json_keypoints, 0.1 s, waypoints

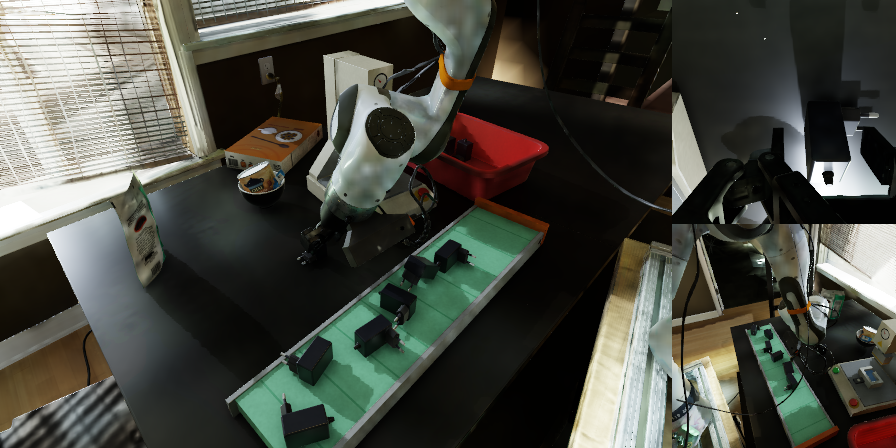R 595 43 45, 50 -14 -86, 23 97 -2, 58. Camera 191 502 535, 51 -63 -59, -80 -60 -4
{"arm": {"points": [536.0, 60.0, 147.9, 586.3, 5.3, 45.9, 604.5, 81.4, 44.1]}}

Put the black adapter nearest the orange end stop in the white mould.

{"arm": {"points": [541.2, 59.2, 148.0, 593.8, 4.9, 46.7, 612.7, 82.0, 46.3]}}
